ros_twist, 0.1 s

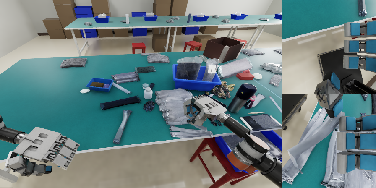R 548 -259 105, -3 23 -97, -100 8 5, 0, tips -98 -73 130, -82 -84 114, -50 -87 91, -26 -103 87. L 310 350 81, 4 -3 -100, 31 -95 4, 18, tips -99 69 133, -89 99 125, -63 115 123, -36 126 115. Base. Head 0 41. Camera 126 1 652, 75 0 -66, 0 -100 1

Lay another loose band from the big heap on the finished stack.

right_twist: {linear: {x: 0.005, y: 0.014, z: -0.013}, angular: {x: 0.00, y: 0.00, z: 0.00}}
right_gripper: {position: 0.000}
right_thumb: {thumb_x: 0.000, thumb_y: 0.000, thumb_z: 0.000}
right_index: {index_x: 0.000, index_y: 0.000, index_z: 0.000}
right_middle: {middle_x: 0.000, middle_y: 0.000, middle_z: 0.000}
right_ring: {ring_x: 0.000, ring_y: 0.000, ring_z: 0.000}
left_twist: {linear: {x: 0.000, y: 0.000, z: 0.000}, angular: {x: 0.00, y: 0.00, z: 0.00}}
left_gripper: {position: 0.019}
left_thumb: {thumb_x: 0.000, thumb_y: 0.000, thumb_z: 0.000}
left_index: {index_x: 0.000, index_y: 0.000, index_z: 0.000}
left_middle: {middle_x: 0.000, middle_y: 0.000, middle_z: 0.000}
left_ring: {ring_x: 0.000, ring_y: 0.000, ring_z: 0.000}
cmd_vel: {linear: {x: 0.000, y: 0.000}, angular: {z: 0.00}}
head: {pan: 0.00, tilt: 0.00}
